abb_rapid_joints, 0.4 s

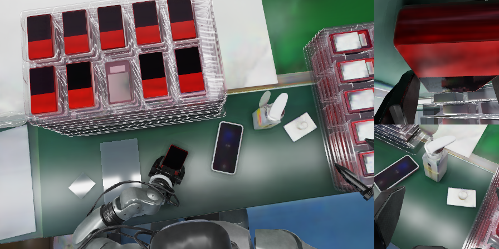R joints 49 -66 -86 -3 47 43 85, 152 -355 269, 72 39 -57, 46 -89 -2, 82. L joints -25 47 -44 -40 99 -57 -54, 203 44 17, 51 -33 -79, 55 83 1, 59. Camera 168 6 864, 17 -3 -99, -15 -99 0
T_ROB_R: MoveAbsJ [49.1,-65.5,-86.4,-2.7,46.6,42.8,85.2], vmax, fine, tool0;
T_ROB_R: g_MoveTo 81.8;
T_ROB_L: MoveAbsJ [-24.9,47.3,-44.2,-40.1,99.0,-57.2,-53.7], vmax, fine, tool0;
T_ROB_L: g_MoveTo 58.8;

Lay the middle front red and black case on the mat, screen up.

T_ROB_L: MoveAbsJ [-24.3,47.4,-44.8,-40.8,99.5,-57.0,-53.3], vmax, fine, tool0;
T_ROB_L: g_MoveTo 18.4;
